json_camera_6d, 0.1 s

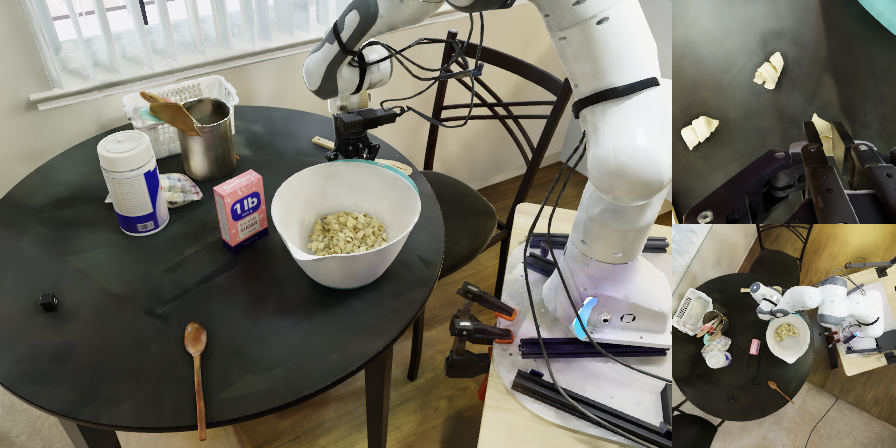R 46 -93 1324, 12 92 37, -89 26 -38, 14. Camera 839, 0 -77 -64
{"arm": {"position": [0.046, -0.093, 1.324], "rotation": [0.444, 0.282, -0.850, -0.888, 0.261, -0.378], "gripper": 0.014}}

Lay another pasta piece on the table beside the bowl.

{"arm": {"position": [0.034, -0.072, 1.346], "rotation": [0.475, 0.287, -0.832, -0.877, 0.230, -0.421], "gripper": 0.014}}
